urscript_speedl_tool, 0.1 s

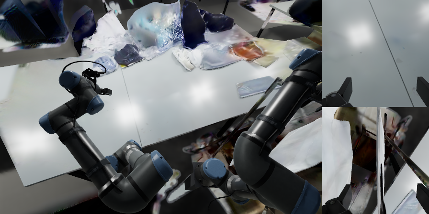R 689 549 391, 9 99 9, -73 0 69, 88. L -360 656 556, 2 87 49, 100 -1 -1, 88. Camera 1087, 0 82 57, 100 1 0

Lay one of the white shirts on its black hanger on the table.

speedl(in_tool([0.022, 0.003, 0.227, 0.01, 0.31, 0.00]), a=5) # right
rq_move(27) # right
speedl(in_tool([0.000, 0.000, 0.000, 0.00, 0.00, 0.00]), a=5) # left
rq_move(0) # left
